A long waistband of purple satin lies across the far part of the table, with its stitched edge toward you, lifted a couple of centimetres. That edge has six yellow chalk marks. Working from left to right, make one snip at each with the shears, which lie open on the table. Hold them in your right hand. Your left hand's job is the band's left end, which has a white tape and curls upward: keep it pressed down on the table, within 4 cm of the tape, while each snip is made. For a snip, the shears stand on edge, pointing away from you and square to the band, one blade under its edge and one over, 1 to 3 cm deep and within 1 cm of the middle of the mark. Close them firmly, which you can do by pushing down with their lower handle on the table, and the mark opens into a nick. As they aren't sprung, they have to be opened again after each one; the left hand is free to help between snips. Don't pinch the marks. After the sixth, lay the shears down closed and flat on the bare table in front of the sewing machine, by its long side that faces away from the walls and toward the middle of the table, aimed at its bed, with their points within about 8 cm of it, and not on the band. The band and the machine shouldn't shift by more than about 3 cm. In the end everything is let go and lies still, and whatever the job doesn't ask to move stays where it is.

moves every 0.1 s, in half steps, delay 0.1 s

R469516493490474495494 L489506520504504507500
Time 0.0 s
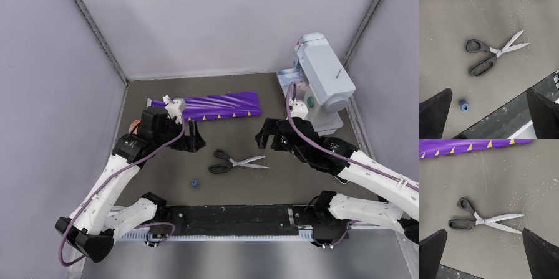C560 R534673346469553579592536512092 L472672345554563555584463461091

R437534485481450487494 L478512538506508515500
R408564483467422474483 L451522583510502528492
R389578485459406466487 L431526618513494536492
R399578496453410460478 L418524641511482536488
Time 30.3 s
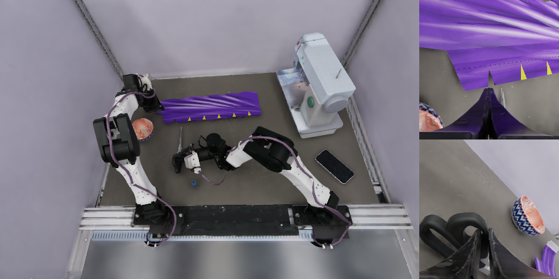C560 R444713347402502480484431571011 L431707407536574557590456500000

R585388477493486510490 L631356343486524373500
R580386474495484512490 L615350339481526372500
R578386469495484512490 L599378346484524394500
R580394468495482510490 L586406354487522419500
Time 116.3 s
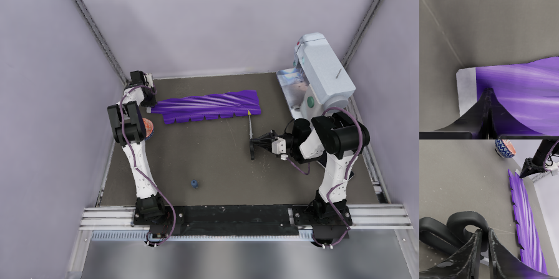C560 R524711361400504495494429570010 L406731433497583556600500505000

R500514515506506498491 L498510494
R500514515506506498491 L498510494
R500514515504506499491 L498510494
R500514513501506498491 L498510494
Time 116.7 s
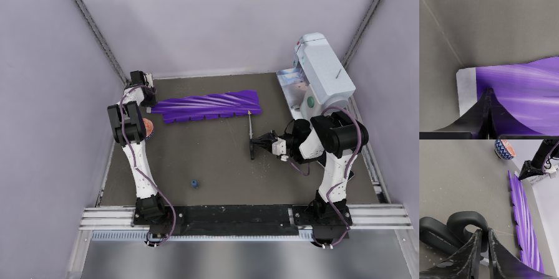C560 R523711361400503494494427568010 L406731433497583556600500505000

R500512515499506498491 L498510494
R500512515499508496491 L498508494
R500512515497508497491 L500510494
R500512515497508497491 L498510494
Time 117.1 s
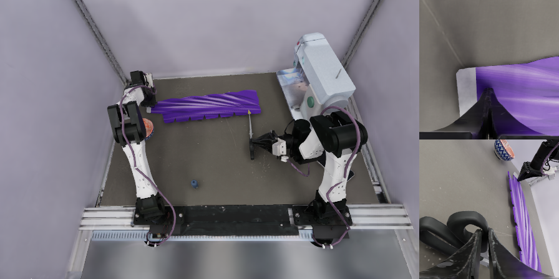C560 R523711361400503494493426567010 L406731433497583556600500505000

R502512514497508497491 L500510494
R502512514497508497491 L498510494
R501500516493504496491 L500510494
R500490521487500498491 L498508494
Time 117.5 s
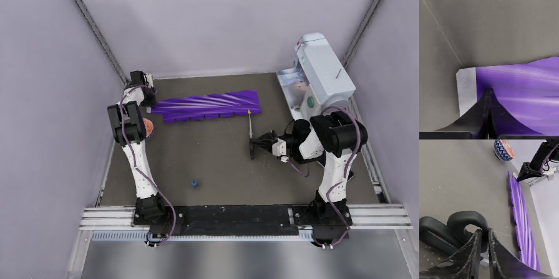C560 R523711361400503494493425566010 L406731433497583556600500505000

R500488521487500498491 L498508494
R501490516489502497491 L500510494
R502492508493502498491 L500510494
R504492505 L500508494
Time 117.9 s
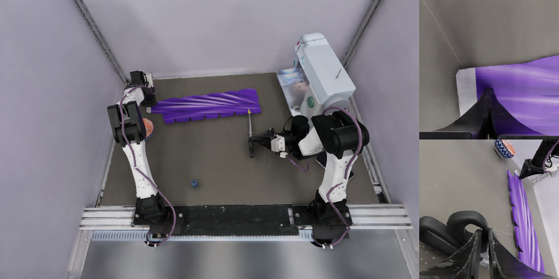C560 R523711363400504493492428569010 L405731433497583556600500505000

R503492503 L500508494
R503492503 L500510494
R503492503 L500508494
R503492503 L500508494
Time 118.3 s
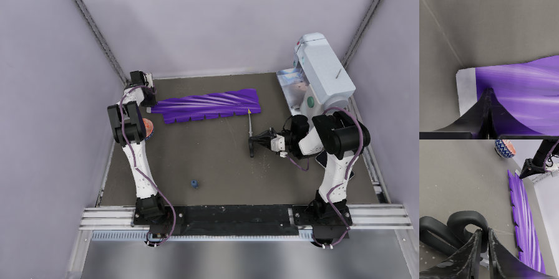C560 R523711363400505493492429570010 L405731433497583556600500505000

R503492503 L500508494
R503492503 L500508494
R502492501 L500508494
R502492501 L500508494
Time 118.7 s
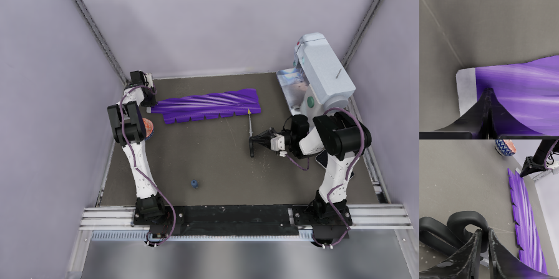C560 R523711364400505494492430571010 L405731433497583556600500505000

R500492500 L500508494
R500492500 L500508494
R498494499 L500508494
R498494499 L500508494
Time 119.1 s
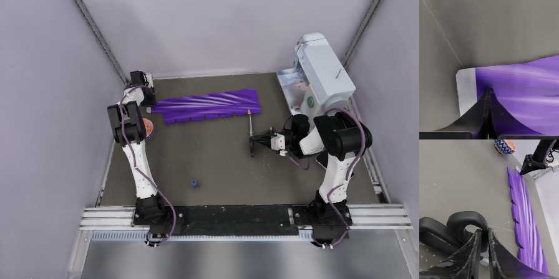C560 R524711364400505495493431572010 L405731433497583556600500505000

R498494499 L500508494
R498494499 L500508494
R498494499 L500508494
R498494499 L500508494
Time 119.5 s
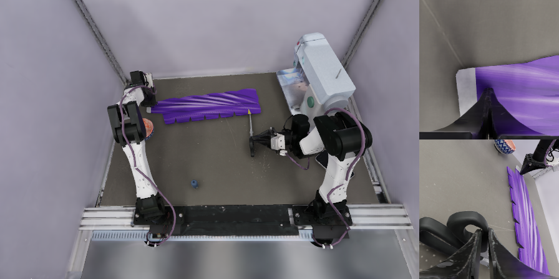C560 R524711364400505496493431572010 L405731433497583556600500505000

R498494499 L500508494
R498494499505496503491 L500508494
R499496498 L500508494
L500508494
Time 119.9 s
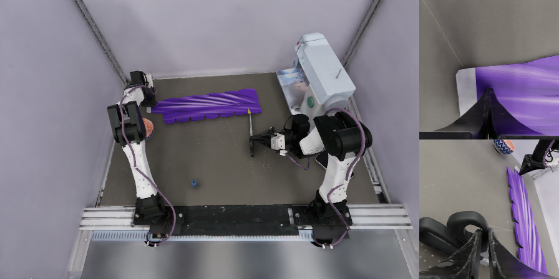C560 R524710364400505496493430571010 L405731433497583556600500505000

R499502496 L500508494
R499502496 L500508494
R499504496 L500508494
R499504496 L500508494
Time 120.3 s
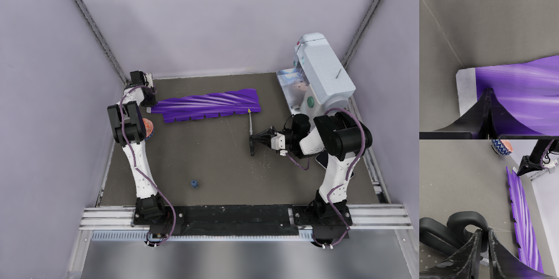C560 R524710365400505496494429570010 L405731433497583556600500505000

R499504496 L500508494
R499504498 L500508494
L500508494
L500508494
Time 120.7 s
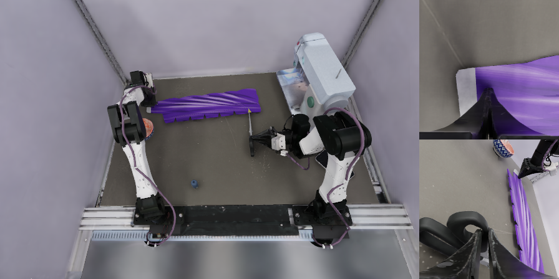C560 R523710364400504494493429570010 L405731433497583556600500505000

L500508494
R501506502500502500491 L500508494
R499510504502504499491 L500508494
R507554488470510490491 L500508494
R514596469436516481491 L500508494
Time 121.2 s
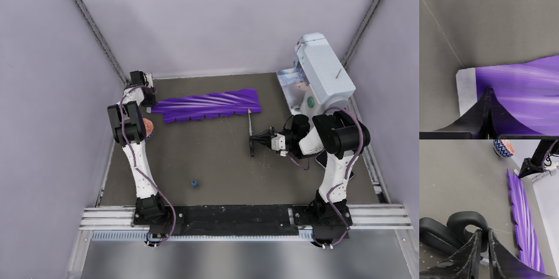C560 R523711364400504494493429570010 L405731433497583556600500505000

R524636441406522471491 L500508494
R533678413379528463491 L500508494
R532678411380526462491 L500508494
R532676411383526463491 L500508494
R524620445421520473491 L500508494
R511572474456512486491 L500508494
R507540488483508492491 L500508494
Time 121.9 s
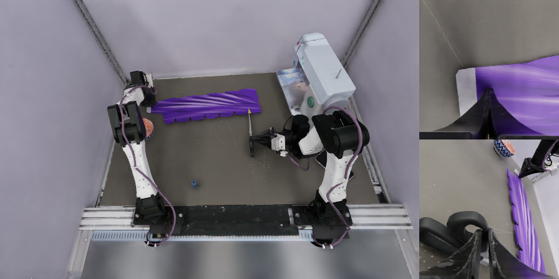C560 R523711364400504494493429570010 L405731433497583556600500505000

R500512500510502499491 L500508494
R500512500508502500491 L500508494
R500516500 L500508494
R502516501 L500508494
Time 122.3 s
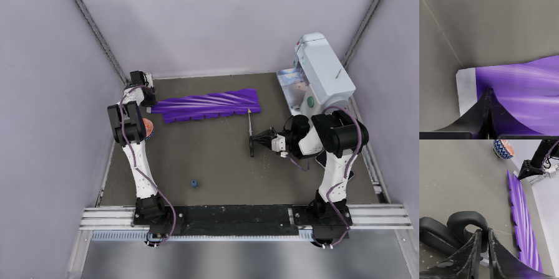C560 R523711364400504493493427568010 L405731433497583556600500505000

R502516501499506496491 L500508494
R502516501497506497491 L500508494
R502516501497506497491 L500508494
R502516501497506497491 L500508494
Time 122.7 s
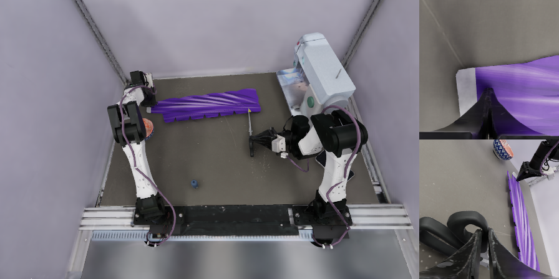C560 R523711364400503492492426566010 L405731433497583556600500505000

R502516499495506497491 L500508494
R502516499495504497491 L500508494
R502514499493504498491 L500508494
R502514499493506496491 L500508494
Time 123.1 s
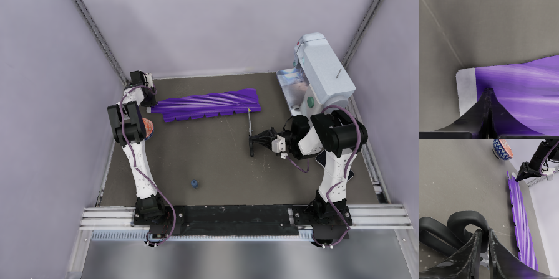C560 R523711364400503493493425565010 L405731433497583556600500505000

R502514499493504496491 L500508494
R502514499493506496491 L500508494
R504514501493506496491 L500508494
R502512501491506496491 L500508494
R504514501491506496491 L500508494
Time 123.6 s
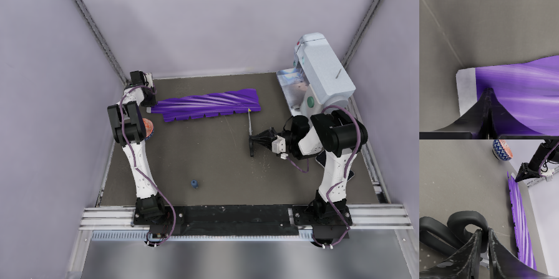C560 R523711364400503492492424564010 L405731433497583556600500505000

R512560484454514486491 L500508494
R521608465415522475491 L500508494
R533652436387528464491 L500508494
R543698406357534452491 L500508494
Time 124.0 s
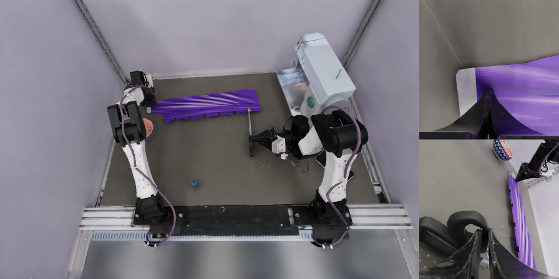C560 R523711364400504492492424564010 L405731433497583556600500505000

R550712392347536449491 L500508494
R552720380341538447491 L500508494
R552716380342538446491 L500508494
R500500500500500500491 L500508492
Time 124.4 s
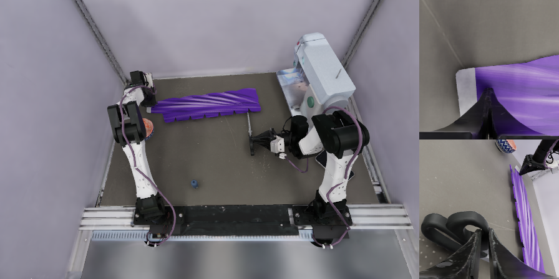C560 R524714364400506495492426567011 L405731433497583556600500505000

R500500500500500500491 L500508492
R498498501 L500508492
L500508492
L500508494
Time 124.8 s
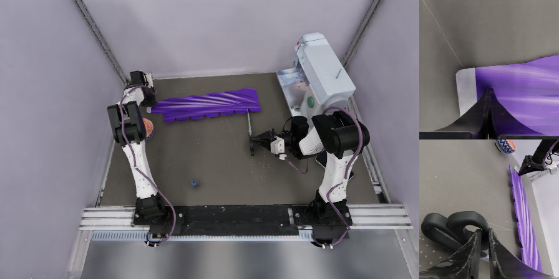C560 R524714364400506495492425566011 L405731433497583556600500505000

L500508492
L500508494
R500496492 L500508494
R500490485 L500508492
R498486465 L500508492
R500480444 L500508494
R499474427 L500508492
R495468418 L500508494
R496494443489506491491 L505502474487498498500
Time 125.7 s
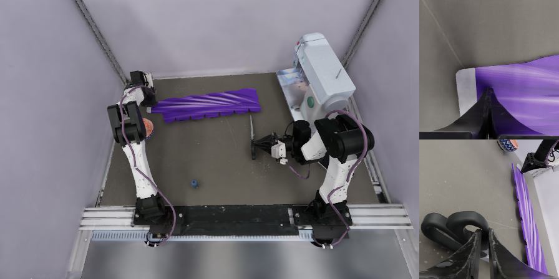C560 R525713358400508498493427568011 L405731433497583556600500505000

R499518469484516480491 L510496455478498496500
R501528489484526465491 L514476433467498495500
R504538493484534453491 L520454413458498493500
R508542491481540443491 L521424423465496496500
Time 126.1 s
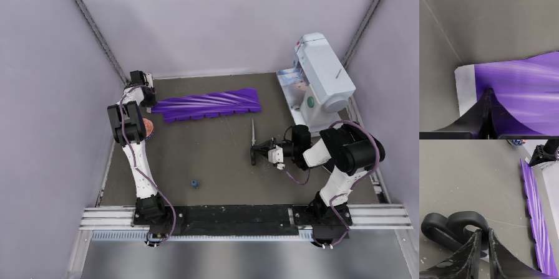C560 R524714354402517504491431572011 L406731431498585552600499505000

R515546494481546437491 L519394444479496498500
R523548500480550433491 L520354477509492504535
R529548508477556430491 L521312506541488511535
R538544516475562428491 L536300487548488513540
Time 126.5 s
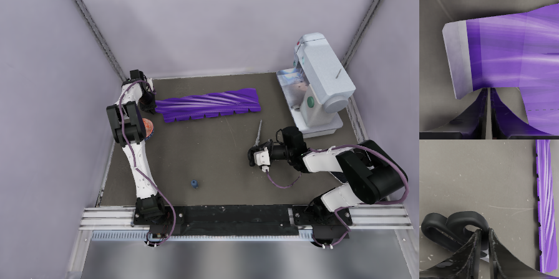C560 R522715353411541520486434574011 L408729420501593537600496508019

R545538520473568429491 L551298466548490513540
R556532521470572425491 L553326461538496510540
R562526519470574425491 L546364457527500507539
R561522509462570426491 L526404482523504506519
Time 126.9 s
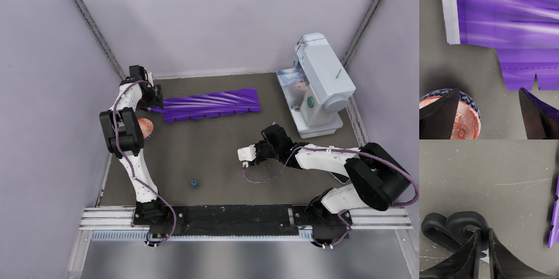C560 R523718356437569534486447583011 L416710412497588547600498509077

R560514497458566427491 L515430500518506505511
R544502485448556438491 L505440511518504505500
R526490474443548448491 L505436517519504507500
R495482491448538465491 L505436515519504507500
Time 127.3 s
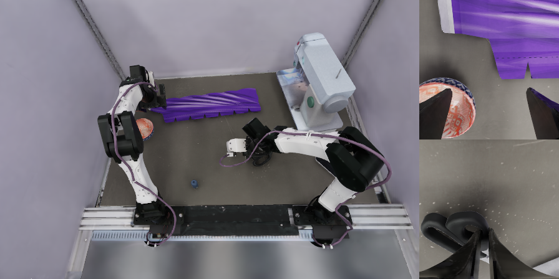C560 R528722357475593527495471596011 L418708409498588548600498508091

R474480505454530478491 L505436515519504507500
R473482516457526481491 L505436515519502507500
R482482516458526483491 L505436515519502507500
R492484515458526483491 L503438516518502505500
